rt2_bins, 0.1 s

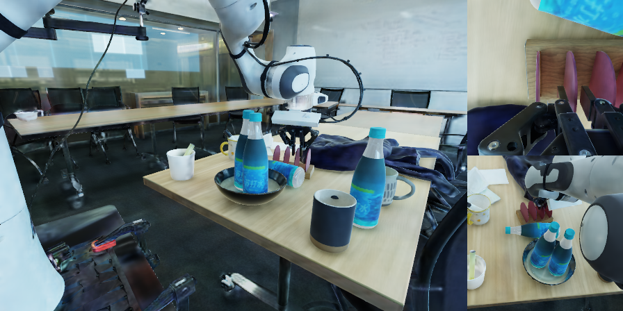R 774 114 82, 23 11 -97, -43 90 0, 22. Camera 91 -380 325, 60 74 -30, 78 -62 0

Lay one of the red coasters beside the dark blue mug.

0 128 128 128 128 128 128 199
